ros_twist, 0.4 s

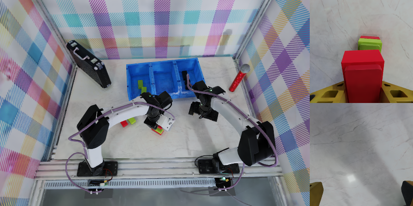R 238 -238 112, 10 -10 -99, -35 -94 6, 87. L 213 3 86, 3 -12 -99, -86 51 -8, 31. Camera -156 3 957, 49 1 -87, -2 -100 -2

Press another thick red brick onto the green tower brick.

right_twist: {linear: {x: -0.001, y: 0.000, z: -0.001}, angular: {x: -0.01, y: 0.01, z: 0.00}}
right_gripper: {position: 0.087}
left_twist: {linear: {x: 0.000, y: -0.004, z: -0.030}, angular: {x: 0.14, y: 0.03, z: -0.01}}
left_gripper: {position: 0.000}
